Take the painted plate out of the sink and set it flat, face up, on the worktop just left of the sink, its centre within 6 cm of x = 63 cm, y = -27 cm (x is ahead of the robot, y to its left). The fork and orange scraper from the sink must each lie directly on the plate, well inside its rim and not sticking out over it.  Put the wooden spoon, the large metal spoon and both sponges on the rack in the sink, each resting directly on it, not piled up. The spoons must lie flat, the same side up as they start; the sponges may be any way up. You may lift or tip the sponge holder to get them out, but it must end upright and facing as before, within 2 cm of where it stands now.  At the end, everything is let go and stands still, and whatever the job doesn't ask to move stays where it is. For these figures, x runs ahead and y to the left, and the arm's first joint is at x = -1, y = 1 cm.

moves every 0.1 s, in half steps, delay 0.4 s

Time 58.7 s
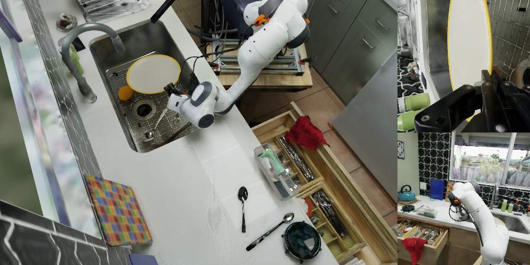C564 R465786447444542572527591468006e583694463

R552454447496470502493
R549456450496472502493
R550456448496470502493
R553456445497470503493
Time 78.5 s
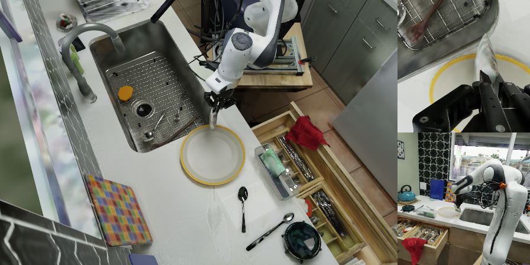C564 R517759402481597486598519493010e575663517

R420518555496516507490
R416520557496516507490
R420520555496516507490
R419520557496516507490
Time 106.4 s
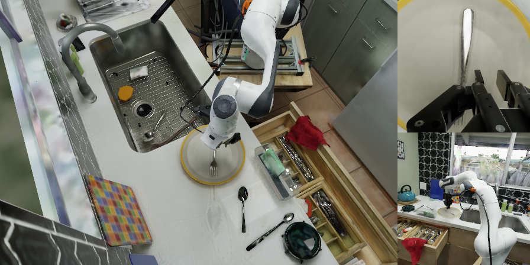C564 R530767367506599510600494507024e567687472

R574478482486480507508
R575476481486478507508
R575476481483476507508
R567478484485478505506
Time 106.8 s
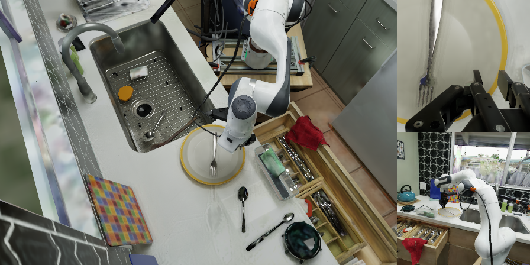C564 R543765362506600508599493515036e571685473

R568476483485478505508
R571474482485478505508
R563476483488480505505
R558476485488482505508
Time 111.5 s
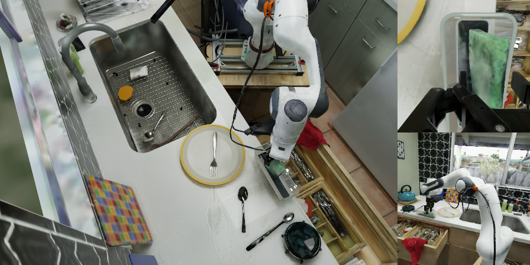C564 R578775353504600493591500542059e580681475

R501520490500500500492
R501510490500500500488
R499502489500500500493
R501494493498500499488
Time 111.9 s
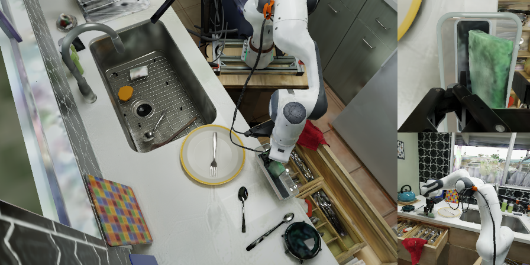C564 R578778353504600493591500542057e580682474

R502488494498500499493
R505484497498500499489
R507478501500500500493
R510478504500500500489
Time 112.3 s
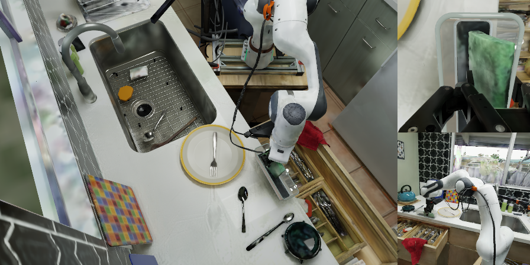C564 R578779353504600493591500542042e580682474

R510480506500500500493
R512484508500500500490
R512490511501502498494
R509492511
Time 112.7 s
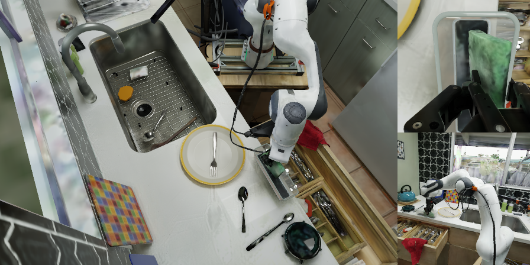C564 R579777352504600492590500543028e580682474

R508496509
R506496508503502500509
R505494507503502500509
R503486505503502500515
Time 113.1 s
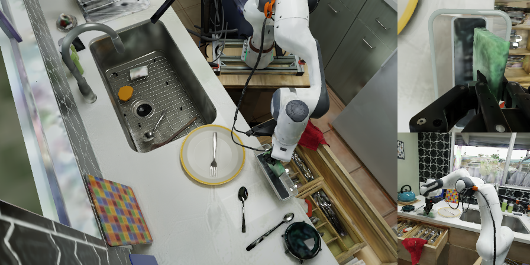C564 R580776352504600491590500543018e581681475

R499476504503502500508
R496464505503502500512
R495454503503502500506
R492450501
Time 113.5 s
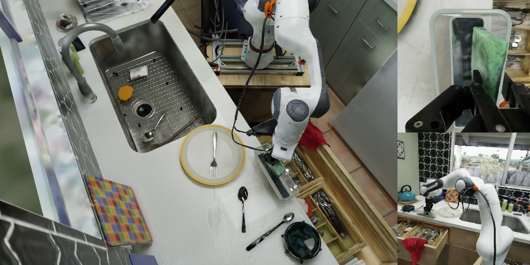C564 R580775353504600491590501543029e581681475

R490452499
R484466494
R480480493
R477490490
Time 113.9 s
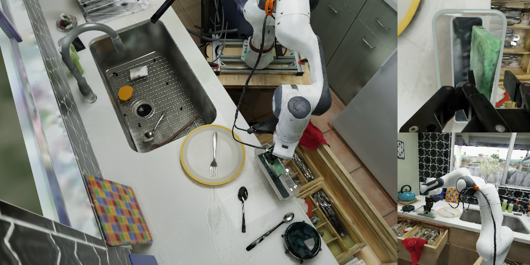C564 R580770353503600491590501543042e581680477

R475496489
R475500486
R478502486
R483504486
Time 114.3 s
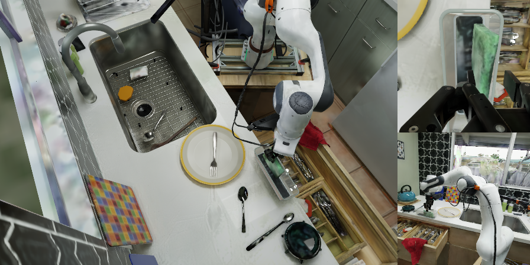C564 R578766353503600491591501542042e581679478

R488506487
R491506486
R492506488
R492504488
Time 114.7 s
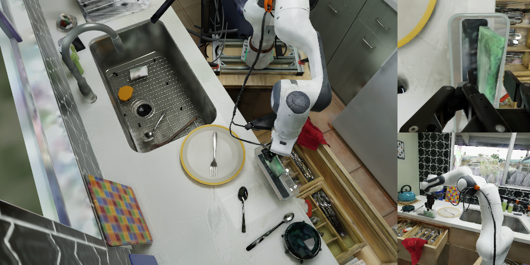C564 R576766353503600491591502541042e581679477

R493502486
R495500488
R498498490
R502496494
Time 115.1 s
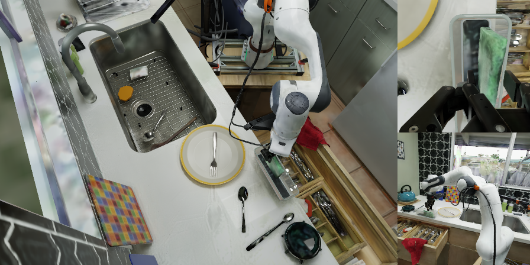C564 R576766353503600492591501541042e580680477

R504496498
R506498502
R503498503
R502500504
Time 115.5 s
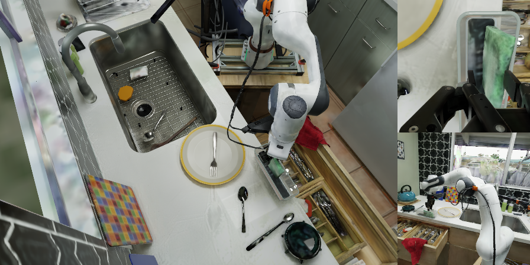C564 R574767351503600492591500542042e580682475

R499500504
R499500504
R499500504
R500500506
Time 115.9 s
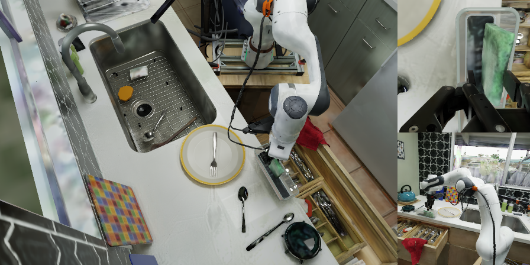C564 R575766350504600492590500543042e580682474

R502500504
R502500504
R500500506
R499500504
R499500504
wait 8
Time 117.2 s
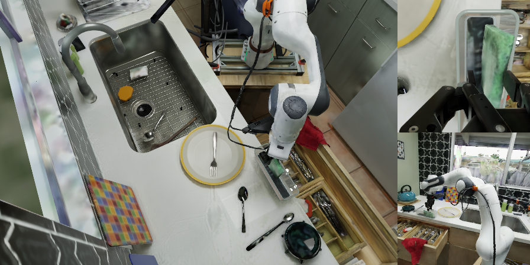C564 R575766351504600493591500542042e579682475

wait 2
R498508493
R497514492
R497518492
R496520489
R498516487
R498512487
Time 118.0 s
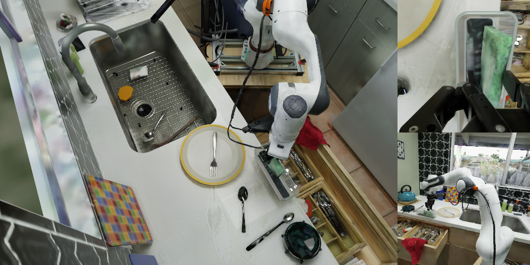C564 R575767351504600493591500542042e579681475

R499510486
R499510486
R498508487498500499490
R496506489498500499490
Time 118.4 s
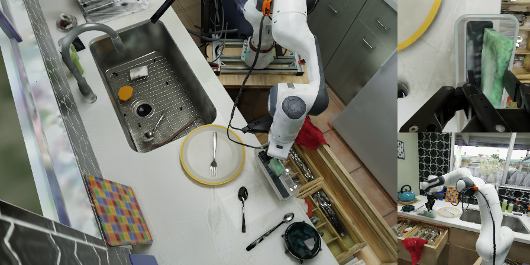C564 R575768352504600493591500542042e579681475

R495502490500500500483
R495498490500500500491
R497494492500498500482
R497494492500498500490
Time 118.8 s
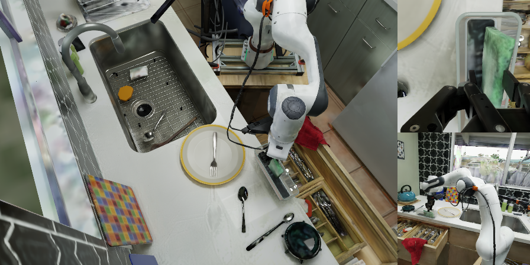C564 R574769351504600492591500542031e579682475

R497488492500498500492
R495482493
R497480495
R498480496
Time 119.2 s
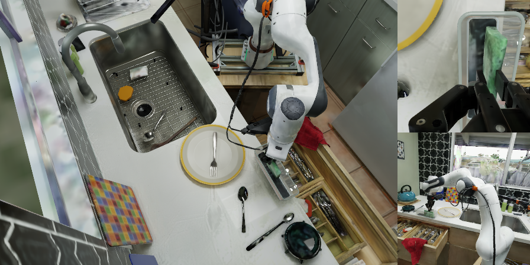C564 R574769351504600492591500542011e579682474

R506486502503498500522
R515492508503498500522
R515498510504498498519
R513502509504498498510
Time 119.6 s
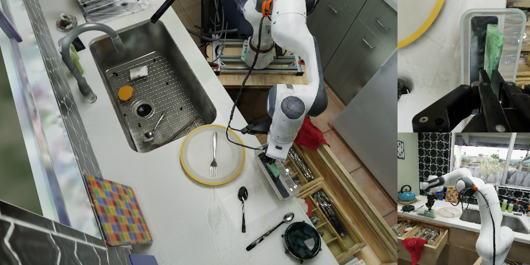C564 R574767350503600491591501542011e579682474

R512512511
R509524511
R509530508
R509530505
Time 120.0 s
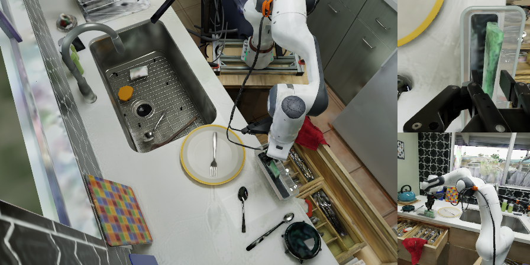C564 R574767349504599491591501542034e579682474

R509524502
R509518502
R507510501
R507504501
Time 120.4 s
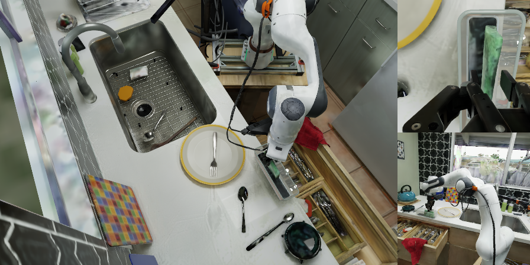C564 R574770350504600492591500542034e579682474

R507500501500498500466
R507498501500498500466
R507498501500498500469
R507498501500500500479
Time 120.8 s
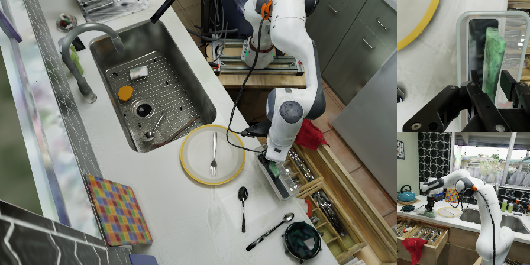C564 R574773351504600492591500542034e579683473

R507498501500500500488
R504498501500500500494
R502498501500500500494
R500498503500500500494
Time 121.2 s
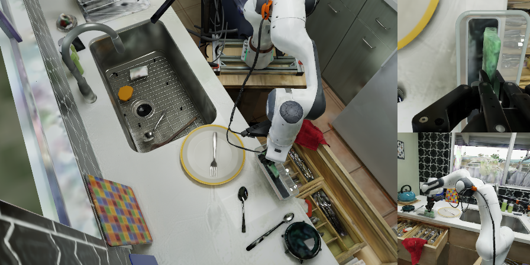C564 R575773350504600492591500542006e579683473

hold
hold
hold
hold
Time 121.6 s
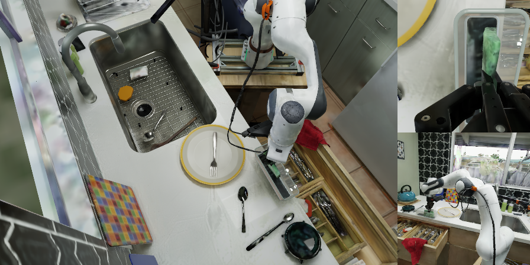C564 R575773350504600492590500543006e579683474

R499490502
R499480502
R499450502
R500424503
R499400504
R501388508
R501396508
R502410507
R503444505
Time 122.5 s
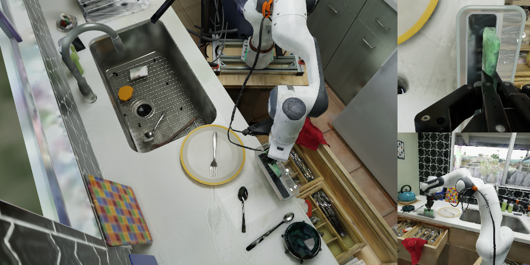C564 R575766350504599490590501543006e580681475

R502472504
R502492504507500498494
R502498504507500498494
hold
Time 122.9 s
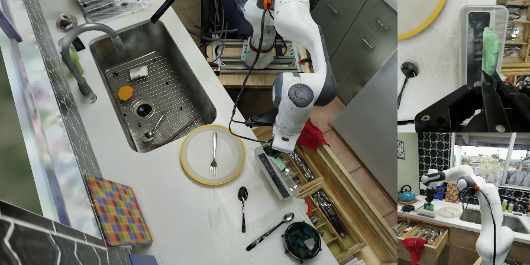C564 R575751350503599490590502543006e580680477

hold
hold
R501502496
R502504494
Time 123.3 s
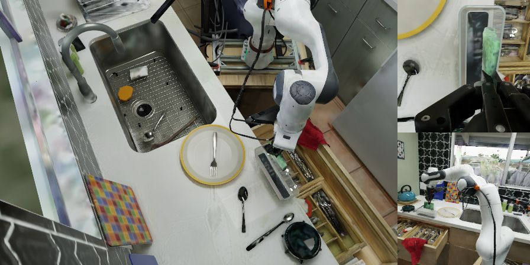C564 R575750351503600491590501543006e580680477

R501504496
hold
hold
hold
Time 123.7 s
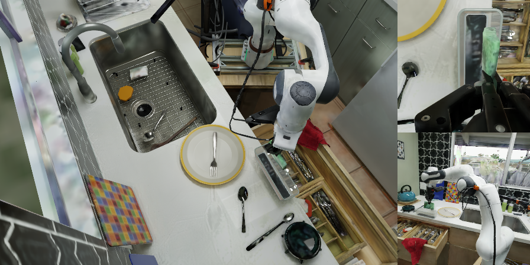C564 R575750351503600493590500543006e580680476

R503498503
R502498504
hold
hold
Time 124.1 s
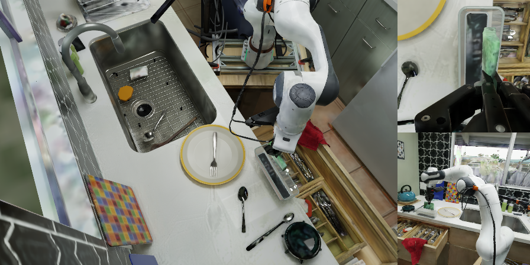C564 R575750350504600493590500543006e580681475

hold
hold
hold
hold
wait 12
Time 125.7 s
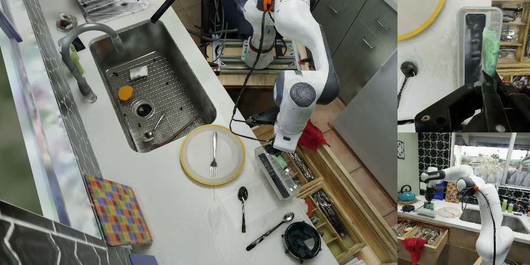C564 R575750351504600493590499543006e580680476

R485490508499508502494
R472480520497514503494
R450482539496524505494
R434488554496532507494
R433494558495532509494
R429504563494534510494
R428510564494536510494
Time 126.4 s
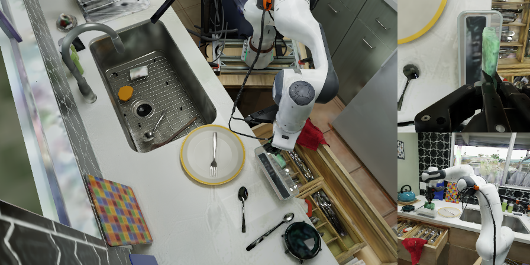C564 R573749353503600493592500539006e580679478

R430512561494534513494
R428514562495536514494
R425514562494536516494
R429512557495534514494
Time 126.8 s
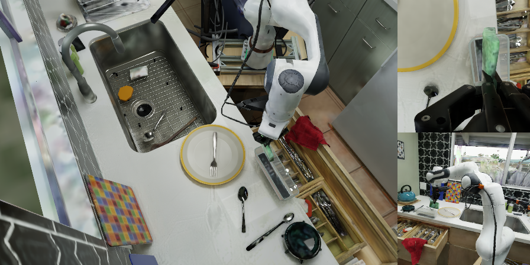C564 R563748362500600492597502524006e579674486

R425512559495536514494
R422512559496536517494
R426512555496534517494
R426512555496536517494
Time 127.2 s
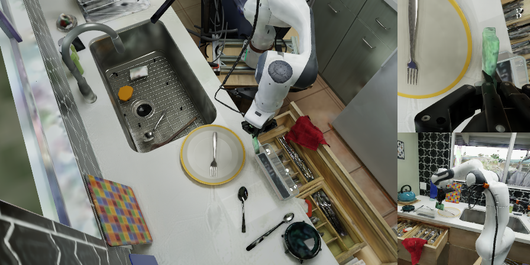C564 R553751371495600492600505507006e580669494

R426512555497536516494
R427512550497534516494
R424512551498536517494
R423514552498538517494
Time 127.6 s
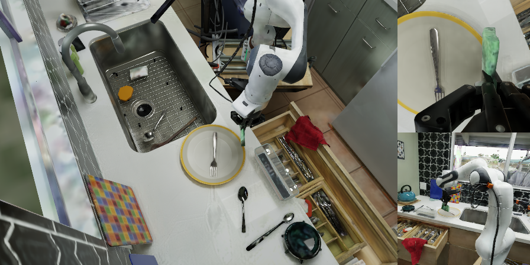C564 R543753381489599494599510490006e580667500

R427512548498536517494
R428514546498536517494
R428514546498536517494
R428514546498536517494
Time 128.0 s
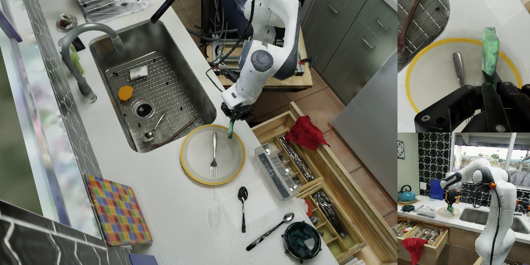C564 R533756390484599498595515472006e579666504

R425516546498536517494
R425516546501536517494
R425518546501536517494
R426520545502538515494
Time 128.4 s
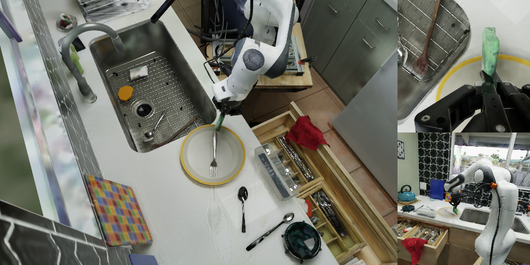C564 R524760399480598504587520455006e579665506

R427522548502538515494
R427524548505538515494
R425528546507538517494
R426532545508540515494
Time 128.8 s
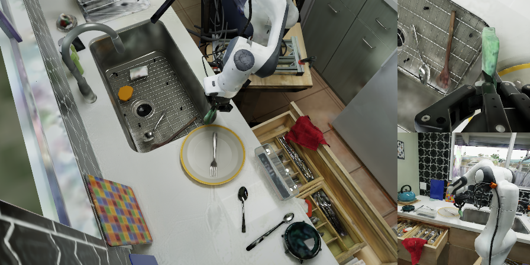C564 R515764408477597510576524440006e578665507

R428536546509540514494
R428538546512540513494
R428540546512540513494
R429540545512538513494
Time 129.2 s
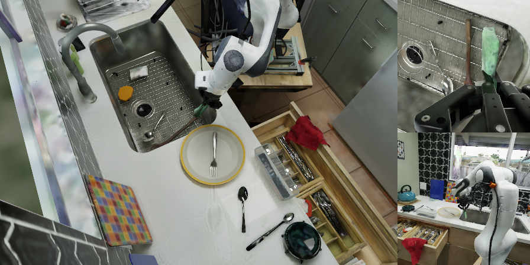C564 R507768417476596516562528427006e576665507

R429542545514538512494
R431542546514538512494
R429542545515538510494
R431542543515538510494
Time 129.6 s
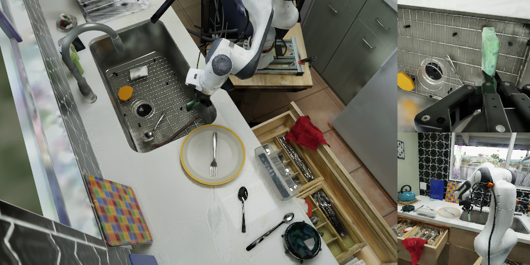C564 R499775426478594525546532417006e573666504

R430544540515538510494
R430546540515540510494
R432548539516540509494
R435548538515540508494
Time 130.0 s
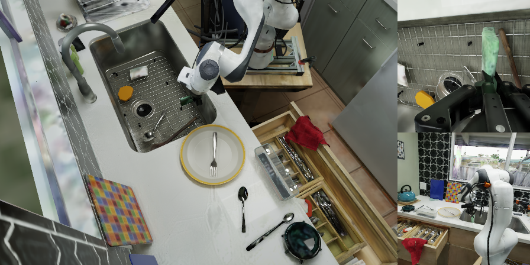C564 R493782436482593533529537412006e570668500

R436550537514538505494
R439550537513540503494
R439552537513540503494
R439554540513540503494
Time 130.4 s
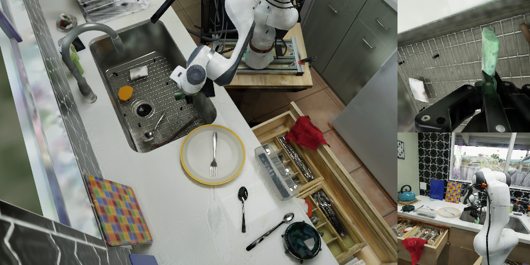C564 R486790445488590542511543410006e565671496

R438558541514540502494
R442554537514538502494
R442558537513538501494
R442560537513538501494
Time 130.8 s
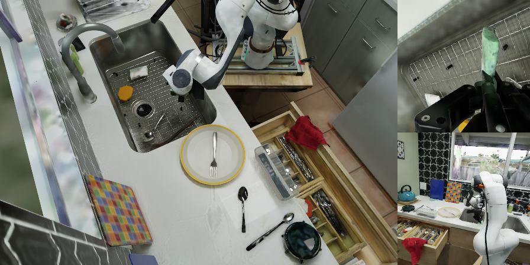C564 R480797454497588547494547412006e559676491

R444556531513534501494
R444560531513532501494
R447562528513530501494
R452560525511528502494
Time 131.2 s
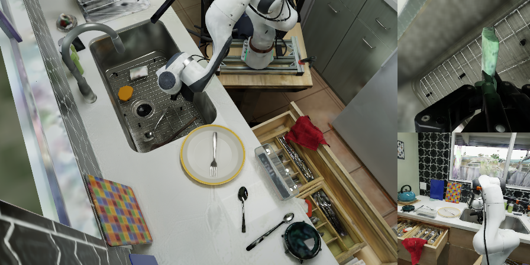C564 R475806462507586551478551417006e552682486

R460546513509520502494
R464540505509516502494
R469534499509512502494
R471532496507510501494
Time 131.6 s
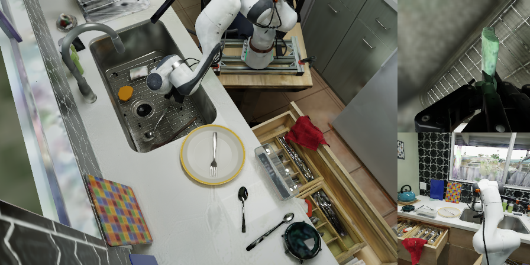C564 R470814470517584552466554423006e546688483

R473530498507508501494
R474526496506506502494
R476522495506506502494
R477522493506504502494
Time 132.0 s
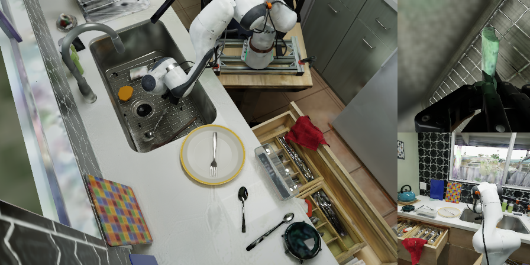C564 R468820472521583552462556426006e541693481

R478522492506504502494
R478524492506502502494
R479520490505502504494
R478516489
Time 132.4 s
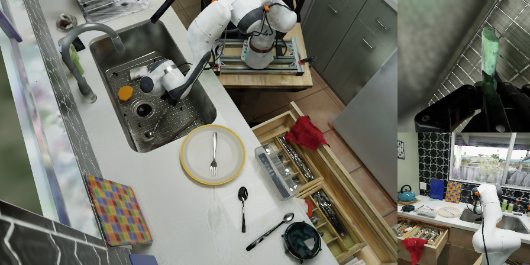C564 R467823473522582552460556428006e539696480

R478510489
R476508487503502503529
R476508487502502504529
R478508489503500503527
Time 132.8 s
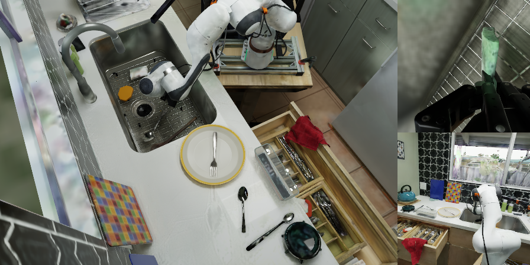C564 R467825474523582553460557429006e539697479

R482508490503500503518
R488506492503500503509
R495502496
hold
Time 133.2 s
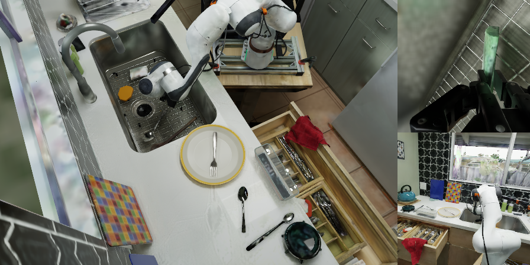C564 R466826473523582552459557429025e538698479

R502494501
R502494501
R503494503
R503496503
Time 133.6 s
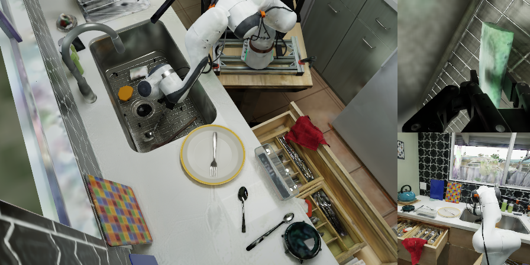C564 R464827472522582553458557429035e537700478

R503496503
R503496503
R503496503
R503496503
R504496501
R504496501
R504496501
R503498503
R503498503
R503498503
